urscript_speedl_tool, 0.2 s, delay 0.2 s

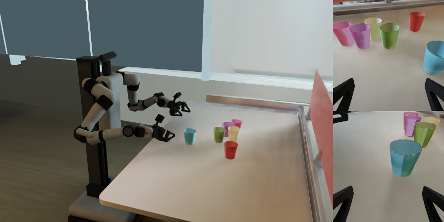R 12 728 1615, 76 26 60, 62 -1 -78, 89. L 123 691 1859, 75 26 -61, -63 0 -77, 89. Base. Camera 821, 0 34 94, 100 0 0

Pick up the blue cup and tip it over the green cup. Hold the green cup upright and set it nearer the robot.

speedl(in_tool([0.000, 0.000, 0.000, 0.00, 0.00, 0.00]), a=5) # right
rq_move(2) # right
speedl(in_tool([0.000, 0.000, 0.000, 0.00, 0.00, 0.00]), a=5) # left
rq_move(3) # left
set_base([0.050, -0.006, 0.00])
